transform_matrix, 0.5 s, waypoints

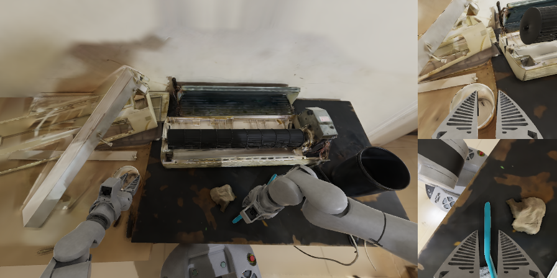R 368 -195 61, -3 10 -99, 93 36 1, 39. L 597 250 77, 73 -18 -66, -34 -93 -12, 41. Base. Camera 325 9 798, 47 -14 -87, -22 -97 4
right matrix: -0.362 0.932 -0.030 0.368 0.926 0.363 0.099 -0.195 0.103 0.008 -0.995 0.061; gripper: 0.039
left matrix: 0.599 -0.339 0.726 0.597 -0.312 -0.933 -0.178 0.250 0.738 -0.120 -0.665 0.077; gripper: 0.041
base: 0.000 0.000 0.000

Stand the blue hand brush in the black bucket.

right matrix: -0.364 0.931 -0.031 0.370 0.926 0.365 0.091 -0.206 0.096 0.005 -0.995 0.021; gripper: 0.040
left matrix: 0.600 -0.338 0.725 0.597 -0.312 -0.933 -0.178 0.250 0.737 -0.120 -0.665 0.077; gripper: 0.042
